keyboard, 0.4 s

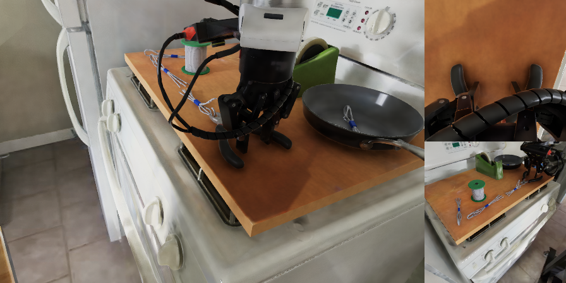R 81 256 387, 0 100 0, -84 1 -54, 48. Camera 336, 3 56 83, 100 -5 0

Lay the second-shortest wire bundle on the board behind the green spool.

> a30 r27 w50 k3 l2 x12
